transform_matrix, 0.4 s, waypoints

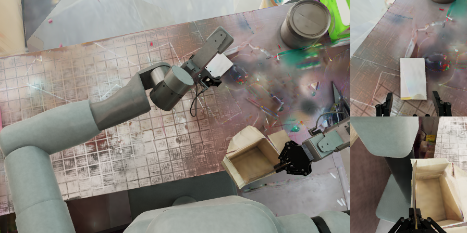R 124 -240 115, -29 73 -61, 95 26 -15, 2. L 425 -122 60, 33 -48 -82, -82 -57 0, 70. Camera 151 19 961, 17 -3 -98, -17 -99 0
right matrix: -0.051 0.955 -0.293 0.124 0.629 0.259 0.733 -0.240 0.775 -0.147 -0.614 0.115; gripper: 0.002
left matrix: 0.463 -0.824 0.326 0.425 -0.671 -0.566 -0.478 -0.122 0.579 0.002 -0.815 0.060; gripper: 0.070

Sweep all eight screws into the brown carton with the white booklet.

right matrix: -0.036 0.952 -0.304 0.111 0.623 0.259 0.738 -0.244 0.782 -0.163 -0.602 0.114; gripper: 0.000
left matrix: 0.458 -0.829 0.321 0.425 -0.680 -0.559 -0.474 -0.128 0.572 -0.001 -0.820 0.058
